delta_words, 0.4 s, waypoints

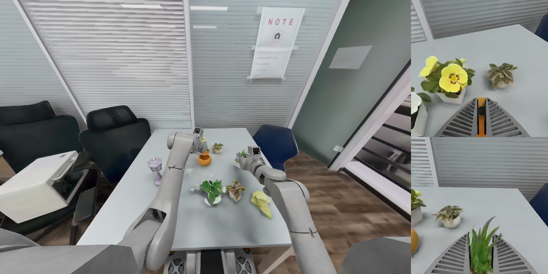R 223 496 571, -5 42 91, 100 0 6, 36. L -10 483 639, 24 63 74, 95 0 -31, 10. Base. Camera 632, 0 53 85, 100 0 0

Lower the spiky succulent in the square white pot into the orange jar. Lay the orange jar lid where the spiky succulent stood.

R left 2 up 3 away 25 ccw 5 close 11 L right 20 down 2 near 5 cw 3 close 10 B500500500
